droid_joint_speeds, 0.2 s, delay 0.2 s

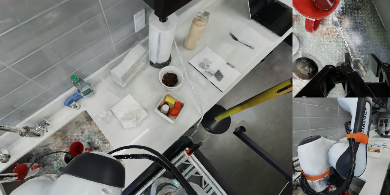R joints 14 29 29 -138 -39 158 16, 310 351 -28, -1 -2 -100, -87 50 0, 38. Camera 229 -60 849, 26 -21 -94, -61 -79 0

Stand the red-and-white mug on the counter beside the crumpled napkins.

[-0.28, -0.22, 0.06, -0.27, 0.39, 0.06, 0.09, 0.57]
